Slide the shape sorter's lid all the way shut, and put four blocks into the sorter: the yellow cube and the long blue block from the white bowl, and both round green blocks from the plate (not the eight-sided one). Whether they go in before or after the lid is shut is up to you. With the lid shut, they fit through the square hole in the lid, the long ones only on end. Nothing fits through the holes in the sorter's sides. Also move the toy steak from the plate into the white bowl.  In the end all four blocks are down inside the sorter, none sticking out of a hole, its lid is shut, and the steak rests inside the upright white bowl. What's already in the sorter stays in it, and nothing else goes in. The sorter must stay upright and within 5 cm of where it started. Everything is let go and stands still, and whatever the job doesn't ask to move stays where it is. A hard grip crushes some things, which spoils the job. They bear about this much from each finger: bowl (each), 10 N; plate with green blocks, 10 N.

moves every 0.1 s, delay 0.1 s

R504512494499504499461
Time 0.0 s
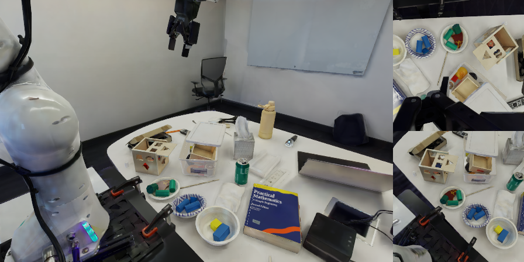C526 R482515422472596503444481581088e418450332

R508525487499509499461
R512536481498513498464
R514542476498515497473
R513542473498516496483
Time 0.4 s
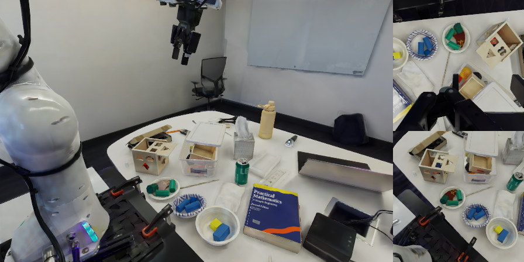C526 R485524419472596504452482586056e418450332

R512541472497516496492
R511540472497516496500
R511539472497516495500
R512539472498516495500
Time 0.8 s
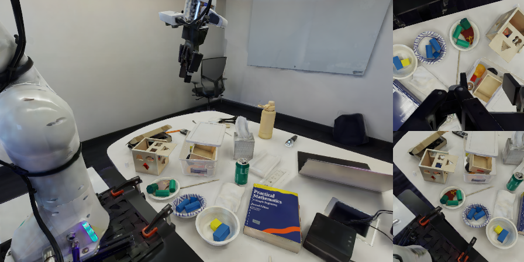C526 R489536413474597506465485593048e417450331

R512539472498516495500
R512539472498516495500
R512539472497516495500
R512539472497516496500
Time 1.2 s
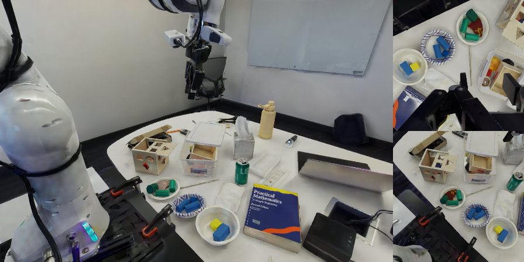C526 R493549406478597507479488597048e416451330

R512539472497516496500
R513539473497516496500
R513540473497516496500
R514541474496516496500
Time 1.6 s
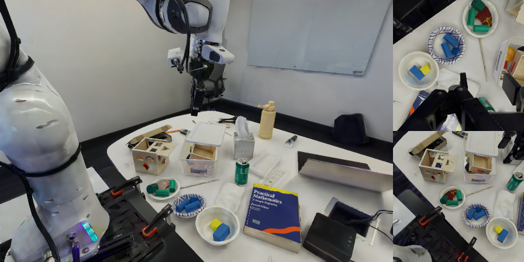C526 R496561399482598508495491599048e416450331

R514542475496516496500
R515542475496516496500
R515542475496516497500
R515542475496516497500
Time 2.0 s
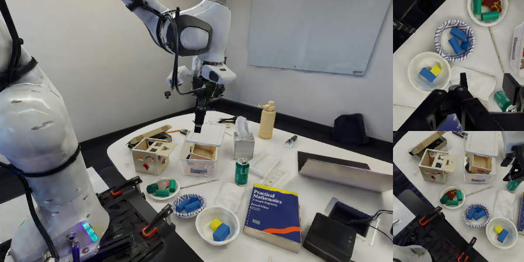C526 R500573393485599508510493599048e420450333

R515543475496515497500
R515543476496515497500
R514543476496515497500
R514543477496516497500
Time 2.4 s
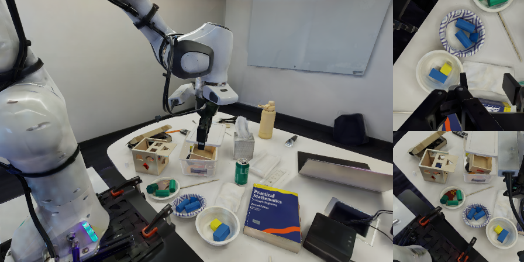C526 R503586387489599508525496597048e426451337

R514544477497516497500
R514544478497515497500
R513545478496515497500
R513545480497516498500
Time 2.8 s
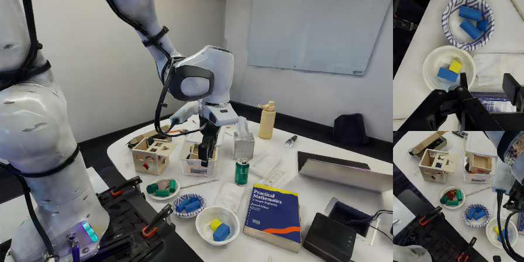C526 R507599381493600506539497592048e435452342

R513545481497516498500
R512546481497516498500
R512547482497516498500
R511547484497517498500
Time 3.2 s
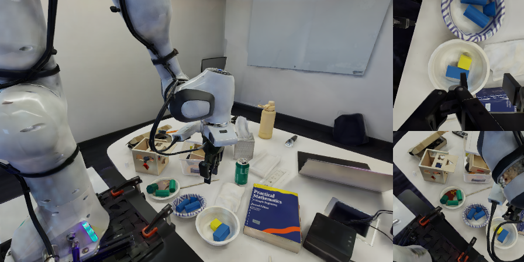C526 R510612376496600504552499585048e446456348

R512548485498517498500
R513548487498517498500
R514549489498516498500
R513547493498515498500
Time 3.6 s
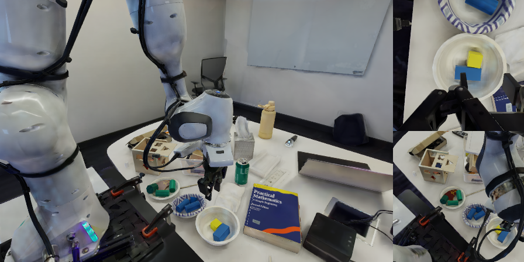C526 R511625371498600502565500576048e458463354

R511543497498514498500
R509538499499512499500
R508526501500509499500
R508521501501506499500
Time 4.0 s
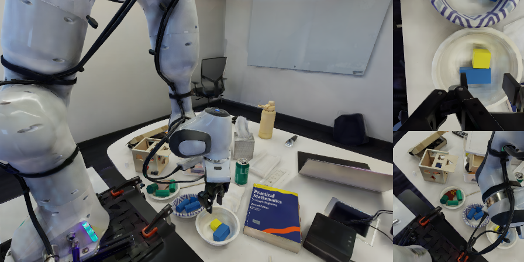C526 R512636369499600499573501569048e467470359

R507517502501504499500
R506515502501503500500
R506514502
R505513502
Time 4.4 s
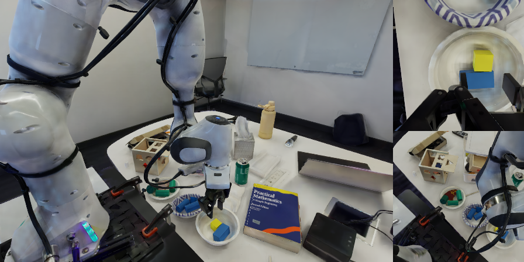C526 R513640369499600499574501567048e472474360

R505512502
R505512502
R505512502
R505509502
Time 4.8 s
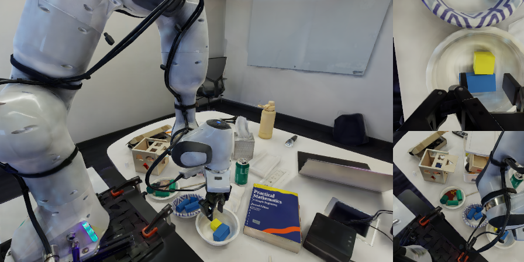C526 R513644369499600499574501567048e474477361

R504506502
R504503502
R504501502
R504501502
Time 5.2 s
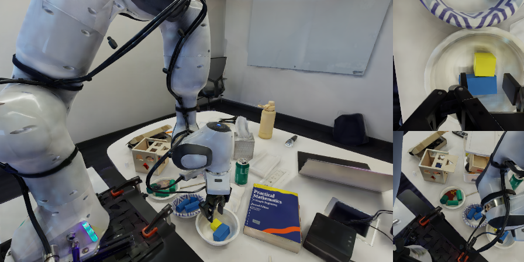C526 R513645369499600499574501567048e475478361

R504501502
R503501501
R502501500
hold
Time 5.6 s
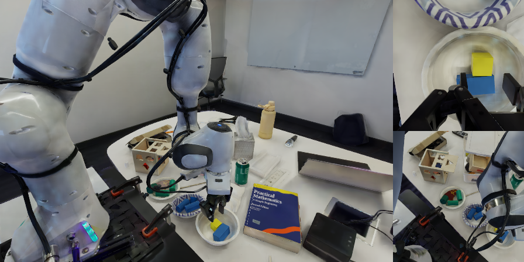C526 R514645369500600500576500566048e476478361

hold
hold
hold
hold
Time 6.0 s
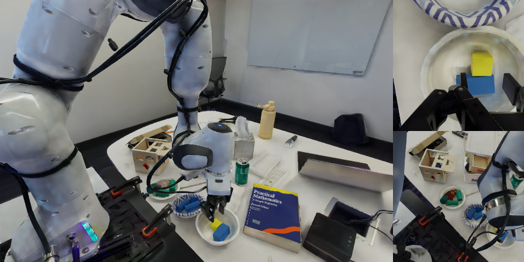C526 R514645369500600500576500566048e476479360

R500505501
R500510502
R500516503500501500500
R501519504
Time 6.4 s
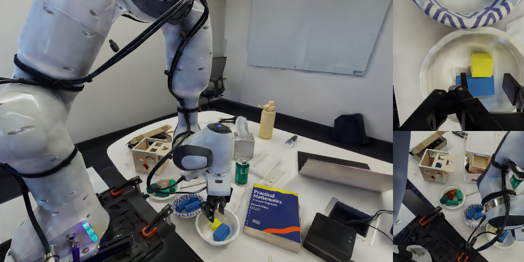C526 R514647370500600500575500566048e477480361

R501520502
R502519501
R502514501
R502512500
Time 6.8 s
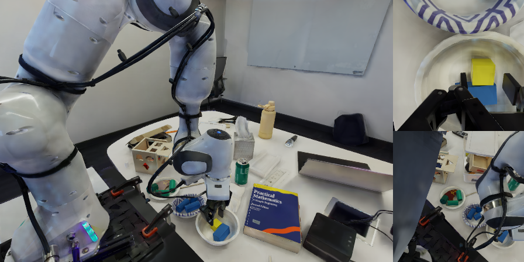C526 R514652370500600500576500565048e480484362

R501510501
R501508501
R501508500
R501508500
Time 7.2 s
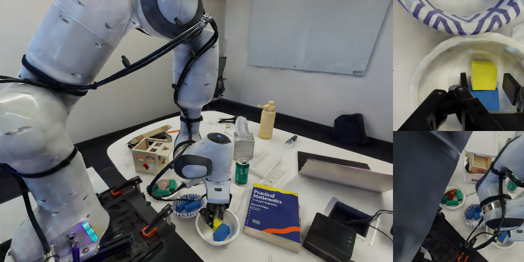C526 R514655370500600500576500565048e482487362

R501508500
R501508500
R501505500
R500503500
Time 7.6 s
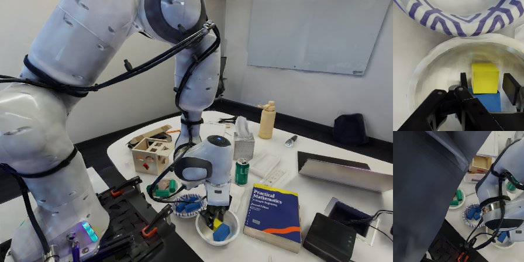C526 R514657370500600500576500565048e484489362

hold
hold
hold
hold
R500500500500500500460
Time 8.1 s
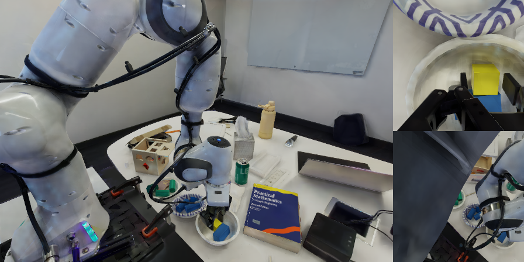C526 R514657370500600500576500565048e484489362

R500500500500500500460
R500500500500500500460
R500500500500500500465
R500500500500500500471
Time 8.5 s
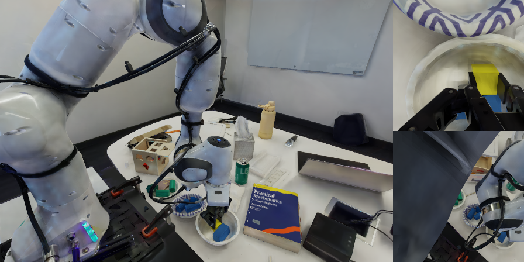C526 R514657370500600500576500565029e484489362

R500500500500500500471
R500500500500500500471
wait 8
R500496500
R500491500
R500475500
R500458500
R498438499500499500490
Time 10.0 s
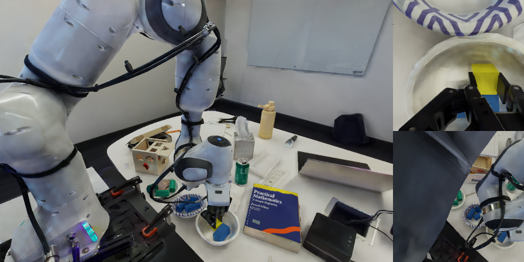C526 R516655371501600501576499565029e481486362

R494422498499497501490
R486415502499495501490
R479414507499493502490
R470426514500493502490
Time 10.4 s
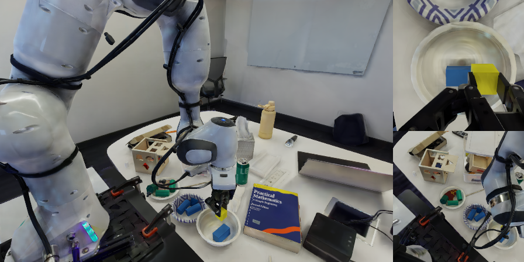C526 R519636371502600500573499568029e469473361

R464439518500494502490
R458455524500496502490
R455467527500496502490
R461478523500497502490
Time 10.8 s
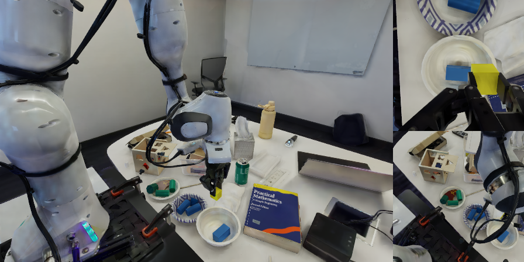C526 R511621379502600500568498573029e454462359

R461485524499497502490
R462490525499497502490
R461492528499497502490
R459493531500497502490
